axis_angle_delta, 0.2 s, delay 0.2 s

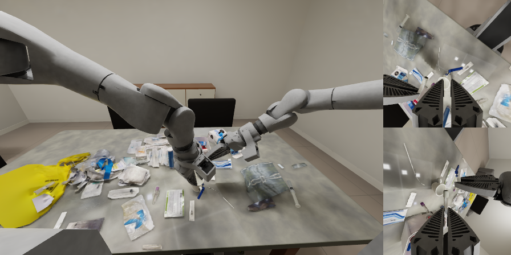R 257 -49 161, 9 75 -65, -40 63 67, 10. L 159 1 132, 30 -19 -93, -63 69 -35, 22. Base. Camera -242 26 574, 89 0 -46, 0 -100 0

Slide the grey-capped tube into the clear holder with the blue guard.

right position: 1.2 -0.3 0.4; rotation: 0.78 -0.45 0.44 6.5; gripper: 0.1
left position: 0.4 -4.0 0.0; rotation: 0.16 -0.48 -0.86 15.7; gripper: 1.2
base: 0.0 0.0 0.0
